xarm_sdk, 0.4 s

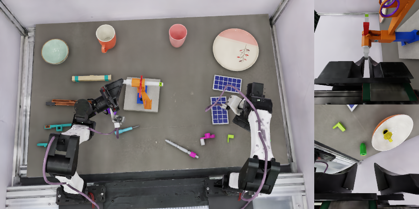R 233 -422 124, -1 -20 -98, 80 -59 11, 54. L 419 112 177, 45 -89 1, 1 -1 -100, 12. Camera -14 -11 1441, 26 -1 -97, -5 -100 0
right.set_servo_cartesian([233.2, -422.4, 124.3, 173.7, 9.4, 52.6])
right.set_gripper_position(535)
left.set_servo_cartesian([419.0, 111.8, 177.0, -89.3, 0.3, -153.2])
left.set_gripper_position(122)

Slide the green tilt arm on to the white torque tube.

right.set_servo_cartesian([224.5, -441.3, 98.1, 174.9, 10.4, 53.2])
right.set_gripper_position(540)
left.set_gripper_position(0)
